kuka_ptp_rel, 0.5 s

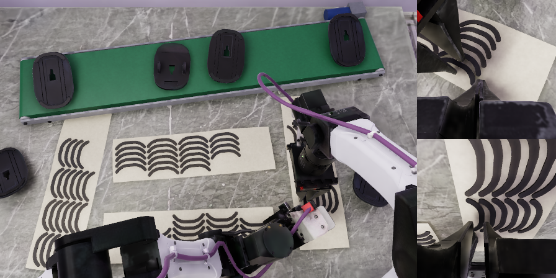R joints 17 101 61 -51 0 12, 245 -219 23, -1 0 -100, 9 -100 0, 14. L joints -75 127 64 40 -18 -2, 193 -211 21, 53 -77 -36, -84 -54 -8, 0. Camera 2 -5 863, 39 -1 -92, 3 -100 2

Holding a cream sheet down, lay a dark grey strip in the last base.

R: PTP_REL {A1 -0.04, A2 0.02, A3 -0.04, A4 0.05, A5 -0.12, A6 -0.04}
R: GRIP(14.0)
L: PTP_REL {A1 -0.04, A2 0.71, A3 -0.66, A4 0.23, A5 0.06, A6 -0.20}
